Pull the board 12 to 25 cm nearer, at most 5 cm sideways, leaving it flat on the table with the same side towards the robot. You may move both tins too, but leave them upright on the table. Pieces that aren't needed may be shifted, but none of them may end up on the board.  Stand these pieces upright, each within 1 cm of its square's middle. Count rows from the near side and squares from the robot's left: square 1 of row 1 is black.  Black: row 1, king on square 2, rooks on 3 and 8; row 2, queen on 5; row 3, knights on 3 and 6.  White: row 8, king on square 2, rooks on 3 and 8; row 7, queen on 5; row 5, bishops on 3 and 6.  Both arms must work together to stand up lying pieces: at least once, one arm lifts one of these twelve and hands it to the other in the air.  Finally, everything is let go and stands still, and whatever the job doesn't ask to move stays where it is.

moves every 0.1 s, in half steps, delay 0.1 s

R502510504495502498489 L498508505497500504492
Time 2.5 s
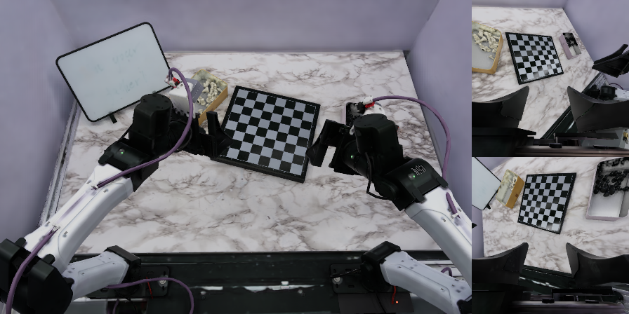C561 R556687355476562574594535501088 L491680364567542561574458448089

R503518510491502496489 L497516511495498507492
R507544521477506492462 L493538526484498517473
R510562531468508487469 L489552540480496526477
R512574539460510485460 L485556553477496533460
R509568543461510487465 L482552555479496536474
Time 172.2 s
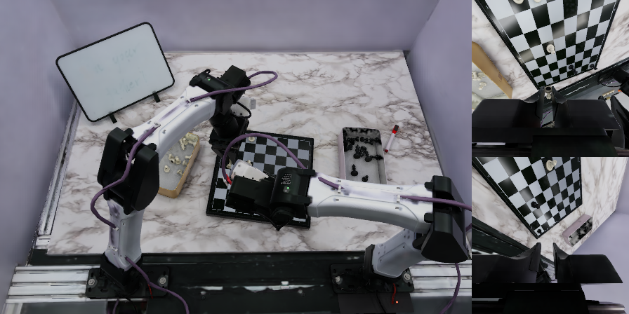C561 R531701332505582557544447573029 L502711363528596494590471467017

R451468506540476461500 L531502456465488498490
R449472516540474461500 L509498461478492501490
R447474524539470459500 L505496470485496501490
R444478535541468458500 L504498478488496502490
R440480541541464458500 L506498481489498501490
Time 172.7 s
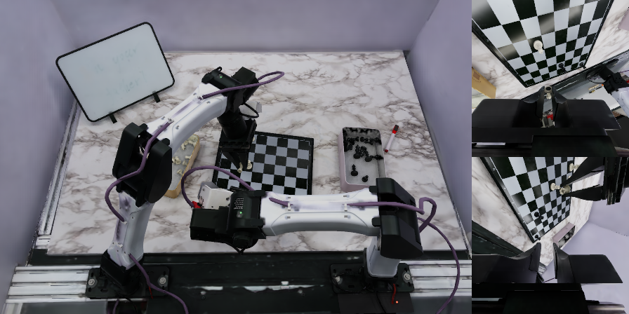C561 R517702331510571570517429569029 L507711360531593482591466477017

R436482545541464458500 L505500484491498500490
R430484546540462461500 L505502488
R443478537534470475500 L502506492
R453482539532474479500 L498508496
R461482541528480485500 L497506499
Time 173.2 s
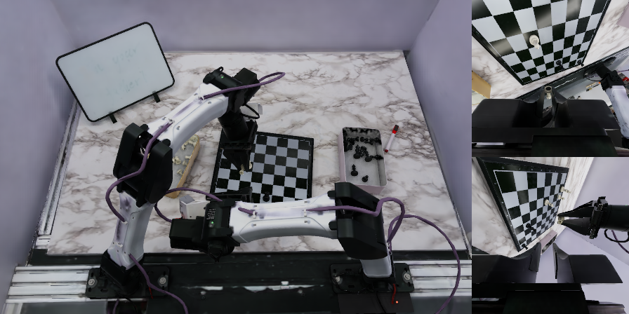C561 R508704337510560579489422561029 L508710358531593479591465479017

R468486542526484486500 L497504499
R480496540523490488500 L497504499
R495498541521494489500 L497504499
R505500538520498491500 L497504499
R508498532519500492500 L497504499
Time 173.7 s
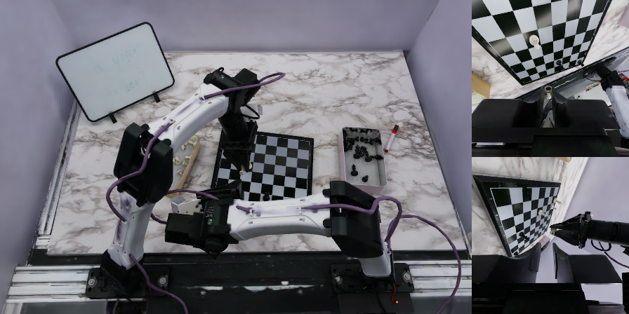C561 R503705342505556583481419556029 L508711358531593479591465479017

R506494528518500495500 L497504499
R507492526516500496500 L497504499
R510494527516500496500 L497502499
R510490524516502496500
R508484519516502496500
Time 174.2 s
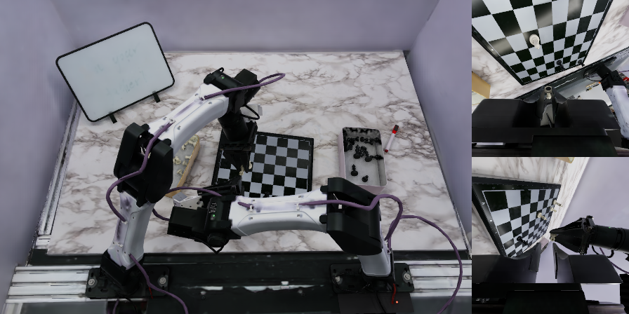C561 R503708346505555583479419555029 L508711357531593479591465479017

R507480512515502499500
R507480510515502499500
R509480509515502499500
R511480508514504497500
R511480508514504497500
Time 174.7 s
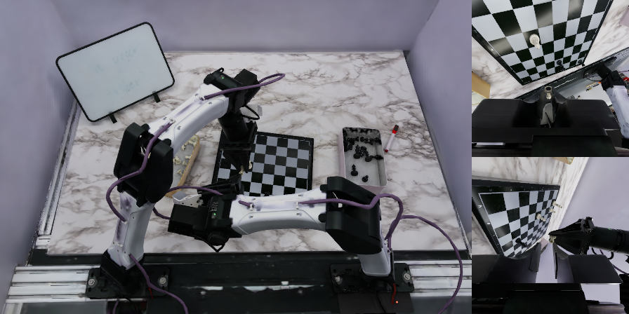C561 R502708347504554584479418554029 L508711357531593479591465480017

R508480507512504498500
R506486503508502498500
R505492502
R504496498
hold
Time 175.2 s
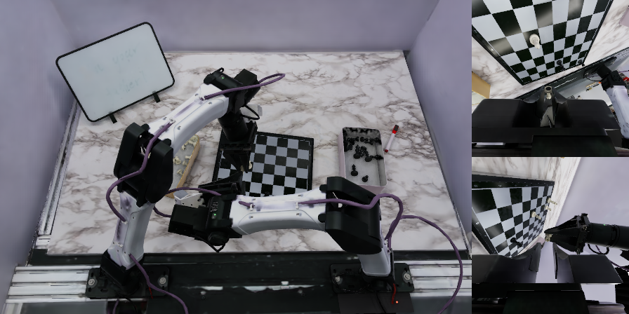C561 R503706348506549587478416549029 L508711357531593479591465480017

hold
hold
hold
hold
hold
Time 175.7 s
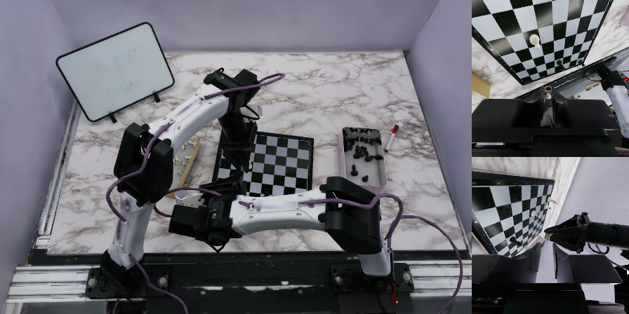C561 R504706348507549587478416549029 L508711357531593479591465480017

R501498502
R500496504499502503500
R502500512499504503500
R503504519499506503500
R502506521498506501500
R500508521498506501500
R496510518
R492512515498504501500
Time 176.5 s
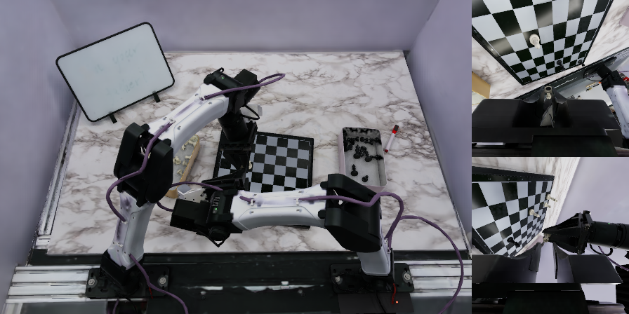C561 R506706350510549587480416550029 L508711357531593479591465480017

R492514518
R490518519497506499500
R489518517
R487518514
R490516512
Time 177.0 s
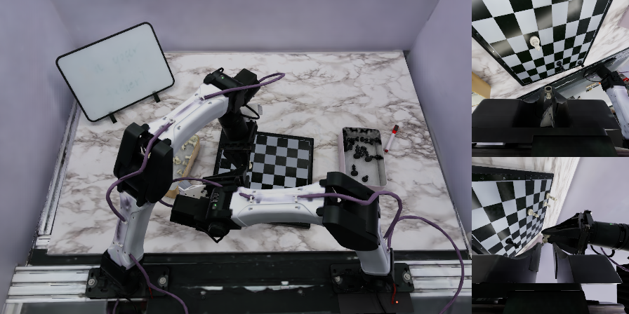C561 R506706352511549586481416550028 L508711358531593480591465479017

R490516510 L497500495
R490516510 L497500495
R490516510 L497500495
R491514509 L499500494
R497512506 L499498494
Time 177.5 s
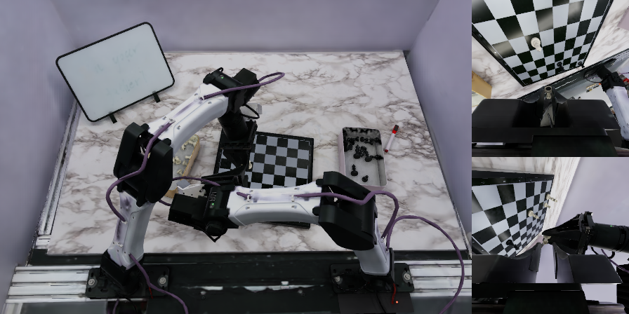C561 R505707353512549586481416550028 L508711359531593481591465479017

R500508504 L500498491
R499504503 L499498489
R499504503 L499498489
R499504503 L499498489
R499504503 L499498489
R499504503500500500472 L499498489
R498504501500500500472 L499498489
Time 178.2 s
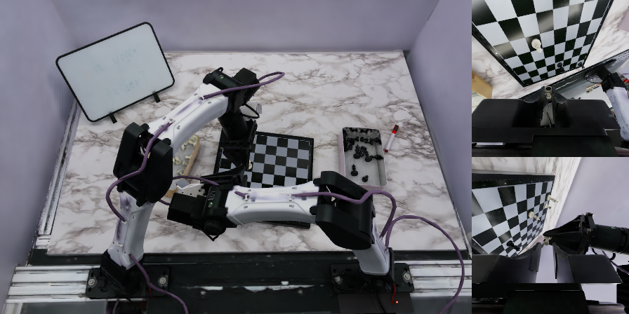C561 R505708353512549586481416551023 L508711359531593481591465479017

R500504500500500500483 L500498491
R500500500502498499491 L501498493
R500500500502498499491 L501498493
R500500500502498499491 L501498493
L501498493
L501498493
L501498493
L501498493
L501498493
L501498493
L501498493
L501498493
L501498493498500501514
L501498493498500501512
L501498493498500501511
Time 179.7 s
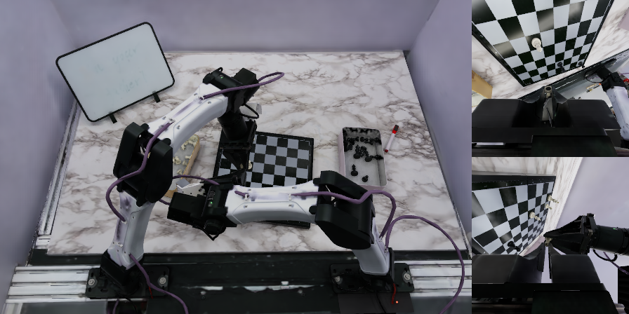C561 R505708353512550586481416552010 L507711358531593479591465480023

L505500504
R502500490 L508502523512500496500
R501500488 L509502525512498496500
R502498492 L509502525512498496500
R501496493 L505502522510498497500
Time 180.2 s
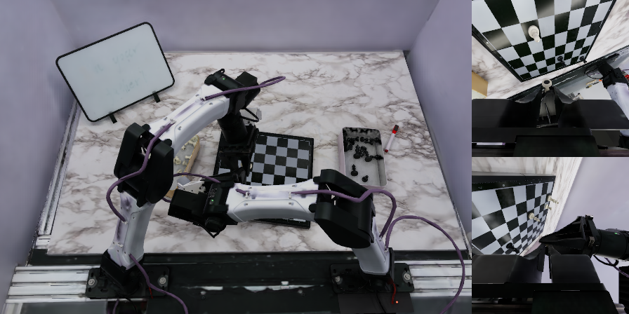C561 R505709355513550586482416552010 L507711355529592475592465480028

R499494494 L504502520510498497500
R497492495 L501500515506498499500
R501492497 L498500513
R502492499 L490480510
R503492501 L484460513
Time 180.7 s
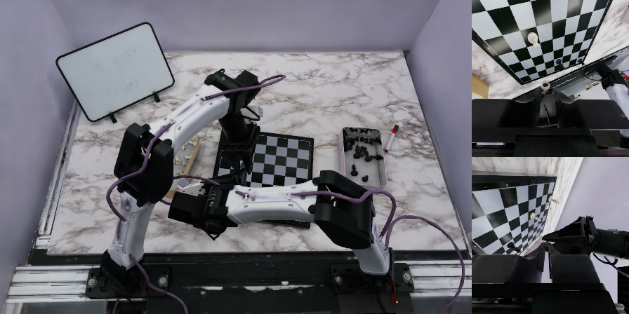C561 R505709354512550586481417552010 L508711356531592478591464479028

R503492501 L474440516504498503500
R503492501 L464426521506498503500
R501494502 L437440522510492510500
R500494500 L417450524515486515500
R500494500 L419462518516486517500
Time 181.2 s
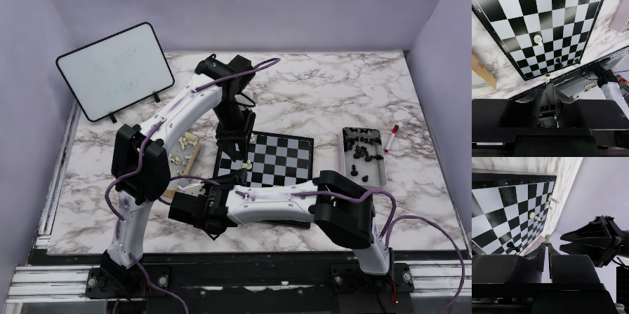C561 R505709354513550586480417551010 L504702361531594484592466481028

R500496500 L413468519526480518500
R498496501 L407482518529476521500
R498496501 L430494512523482517500
R517500516488500507491 L434510528529478516500
R537506532475498513491 L436528536534474516500
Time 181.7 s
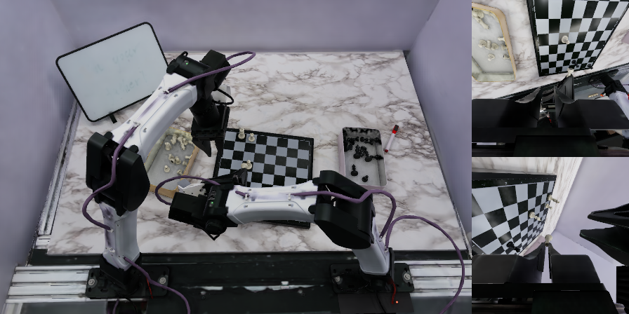C561 R505709354513550586480416551010 L489699363522598498597478489028

R556512550460496519491 L425548533535470520500
R562520562451494524491 L422546541543466520500
R531524545460490519491 L449524545539476513500
R521536536458484518491 L451526549541474512500
R521546534453480518491 L448532551542474514500
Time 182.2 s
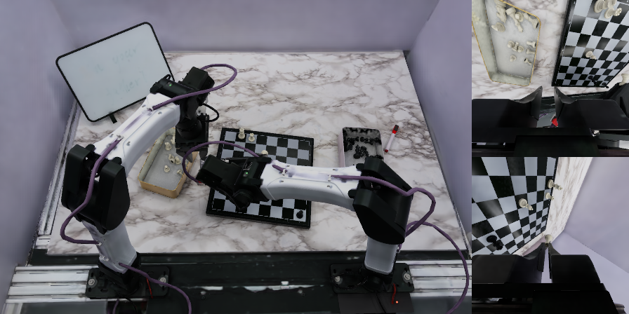C561 R519707363511564576490424565010 L477708365510598515600490501028

R516544526458482515491 L453528539532476513500
R528534540456484519491 L446528543535474515500
R523530540454482524491 L443528551541472517500
R511530526461480521491 L450526538534476513500
R522530533459482522491 L466508534525482509500
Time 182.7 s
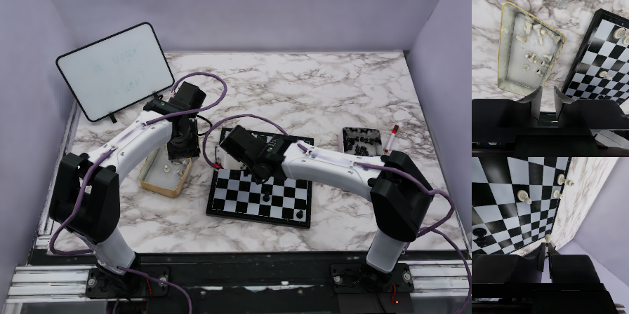C561 R529711372502581558494442581010 L466719367496595532599500514028

R524530533454480524491 L486488537522490504500
R514528522461480521491 L493484529517494502500
R524522533458482523491 L492488520513496502500
R519518535455478526491 L491490514508496502500
R503516528463478524491 L493492508505496502500
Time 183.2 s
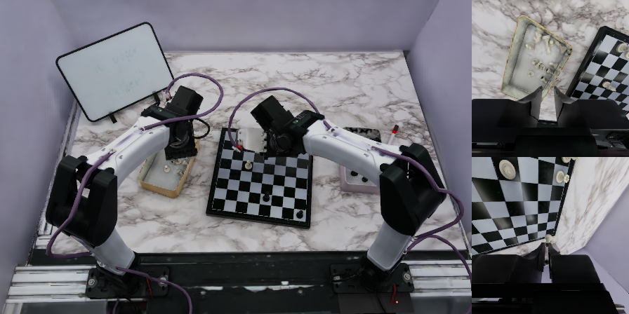C561 R538714377495590543497457590010 L466718371494592538599499517028

R517528536458480523491 L493496504
R518540525453478523491 L496498502
R509538520457478521491
R515534519459482522491
R508530511464482521491
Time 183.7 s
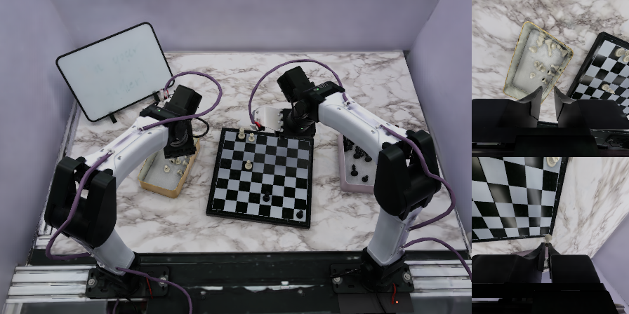C561 R547715386486596525498475597010 L465717372493591540598500518028

R501528511467482522491
R498530510470484520491
R495528503475488518491
R488530499480490518491
R485530497483490516491
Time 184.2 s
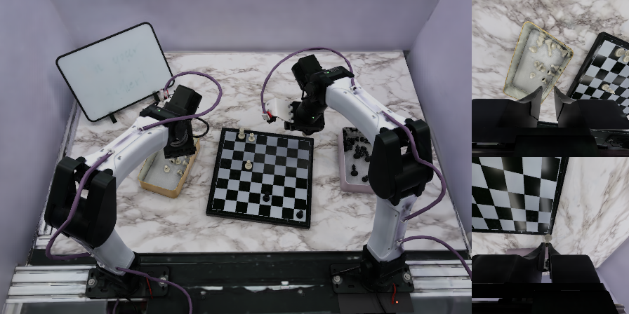C561 R552717389481598512496487599010 L465717372493591540598500518028

R487532500488492516491
R491534505490494515491
R491536505490496515491
R491540505490496515491
R487538505490496515491
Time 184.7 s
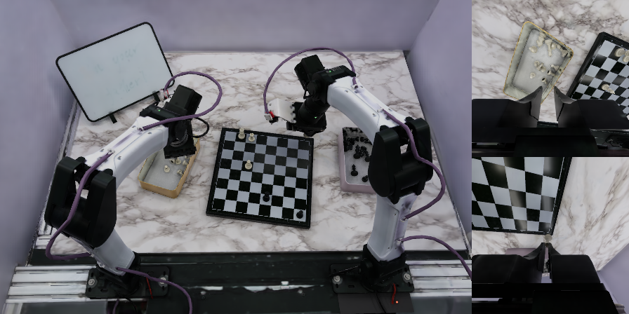C561 R553719389480598509495490599010 L465717372493591540598500518028

R483538502491494514491
R482536500491494514491
R480532501491494514491
R481534499491494514491
R481534499491494514491
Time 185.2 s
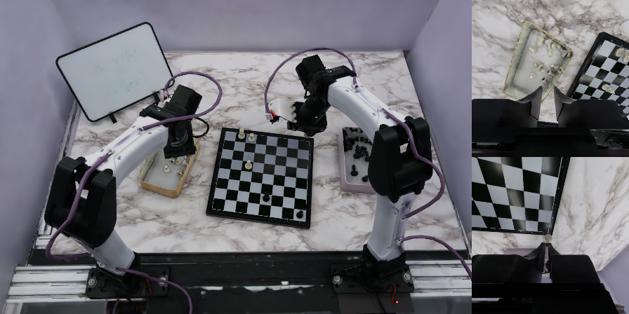C561 R553719390480597509495490599010 L465717372493591540598500519028

R484530500490494512491
R487520498494496510491
R490508498498498508491
R493496499
R496492500
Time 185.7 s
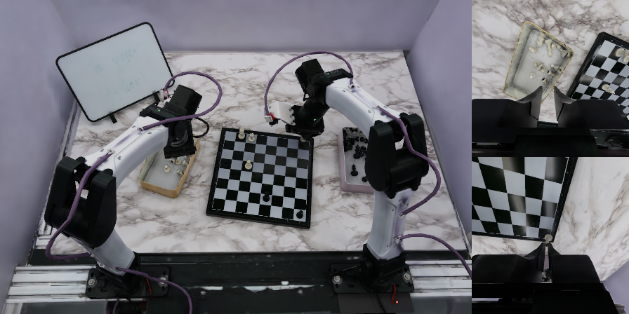C561 R551724390475597505494494600010 L465717372493591540598500519028

R500492500
R502492499
R503492501
R503492501
R502492499
R502492499
R502494499
R503494501
R503494501
R502494499
R502494499
R502496499
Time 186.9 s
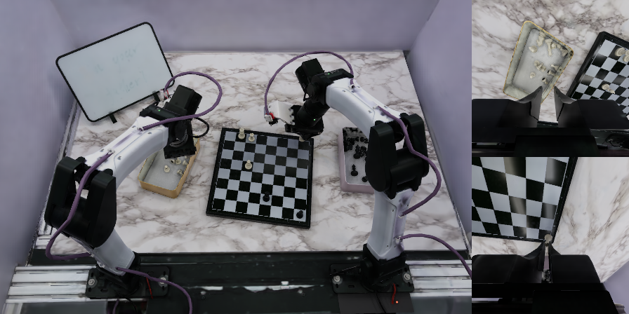C561 R551723390474596505493493600010 L465717372493591540598500518028

hold
R502504499
R502504499
R502504499
R504508495496500497491 L501494511504498498500
R506510494 L501488520505498497500
R507514492495502498491 L504484550511492494495
R510516490492502498491 L506480576517488493495
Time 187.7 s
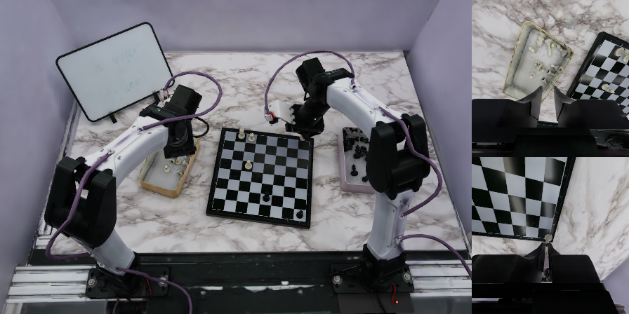C561 R551723390474596505494493600010 L465716373493591541598499519027

R509514491493502499491 L505486574515488494500
R508514494495502498491 L505506570515488494500
R505518493493500499491 L501518561513490495500
R502518492493500499491 L501522561515490494500
R503518494493500499491 L500520559515490494500
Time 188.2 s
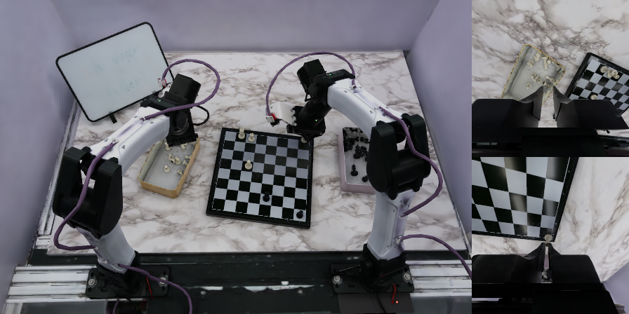C561 R552724389475597505494494600010 L465716382494589545597495524024

R503520494493500499491 L499518548514492497500
R503522494492500498491 L496516536511492499500
R502524492492500498491 L493518526509494500500
R502526492492500498491 L488522520504494500500
R502526492492500498491 L485526515503494501500
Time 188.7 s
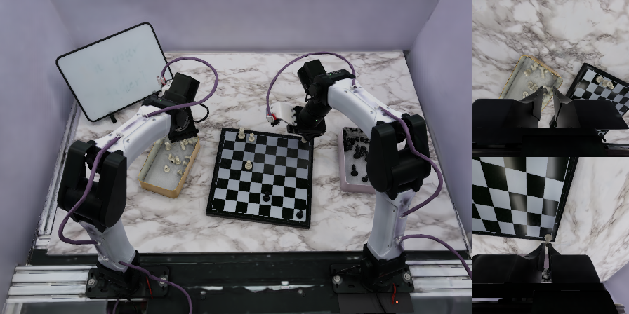C561 R552724389475597504494494600010 L466718388494587550596491527024

R502532492489500497491 L487528509501494502500
R502536492489500497491 L491526505
R501534493489500497491 L494524501
R501534493489500497491 L493524499
R502532495490500498491 L493524499
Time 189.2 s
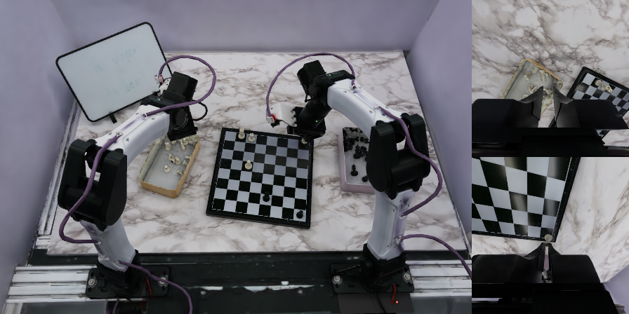C561 R553725388475597503494495600010 L465719389494586551596490528024

R502530495490500498491 L492524498
R502528495492500498491 L493520499
R502528495492500498491 L494512501
R502524495492500498491 L496502505
R500516496 L495498503
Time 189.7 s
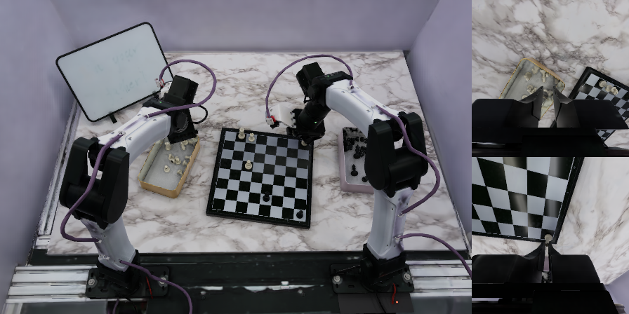C561 R553728388476597501494498600010 L465722389493587550595491529024

R499504498 L496498502
R500504500
hold
R498504501
R498504501
R498504501500500500514 L496504497
R498504501500500500512 L495510498496500502500
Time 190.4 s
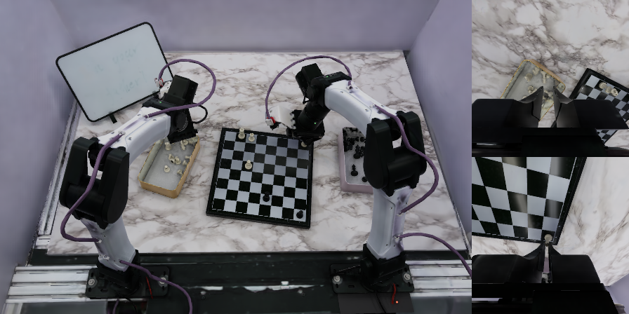C561 R553728388476597500494498600010 L464722389493586550595491529024

R498504501500500500512 L492516498
R499496503 L493518499495498503500
R497466504509500504500 L495528498493498504500
R497446504514500506500 L495536498490500503500
R503424501520508508500 L496538497488500504500
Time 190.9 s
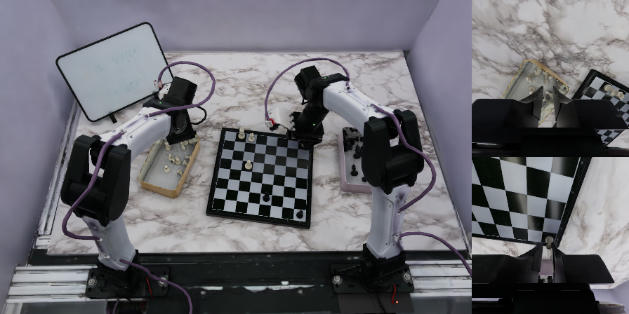C561 R553731387477597498494500600022 L463725389491587548595493530024

R508404498525518509500 L498538496488500504500
R520414494524532510500 L501532497490502503500
R528436494519544510500 L502526499492502502500
R533462494514552509500 L502522499494502501500
R534476496511556508500 L503522501494502501500
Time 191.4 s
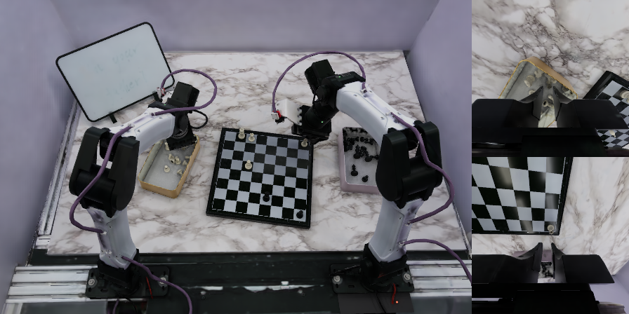C561 R556720385474596509508493599022 L462733387488590541595498531024

R530474497511558508506 L504514503
R530468500514558509506 L504506503
R530464502515560508506 L505500504
R532466501517560507500 L505500504
R532470501515560508500 L505500504500502500476
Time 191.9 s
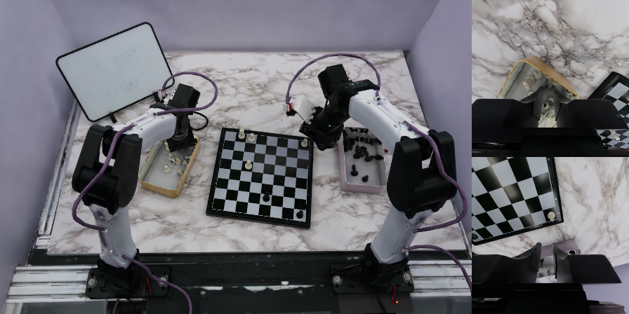C561 R562719381476596517540494591028 L462735387487591539595500531024

R533472503515560508500 L505500504500502500476
R534474505517560507500 L504500503500502500486
R533474503517560507500 L504500503498502501489
R532476501517558507500 L503500501498502501489
R533474503517560507500 L503500501498502501489
